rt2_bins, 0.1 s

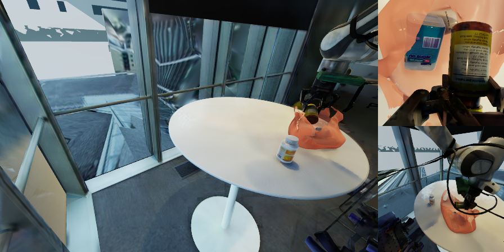R 556 -267 116, 1 10 -99, 83 55 6, 50. Camera 303 562 392, 74 -47 -49, -53 -85 2

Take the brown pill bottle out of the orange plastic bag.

0 125 133 142 115 123 128 227
